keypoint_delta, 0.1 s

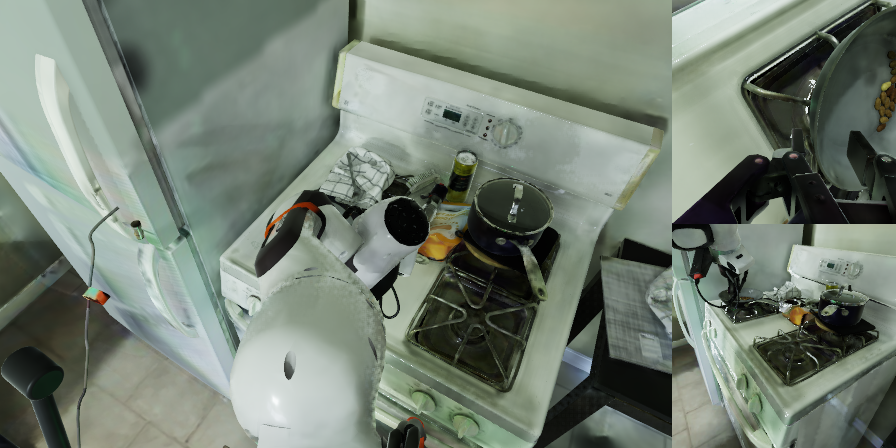R 8 729 528, -26 86 44, -43 -51 74, 38. Camera 853, 0 76 65, 100 0 0

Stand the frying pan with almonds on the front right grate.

R495519509502503496498499503
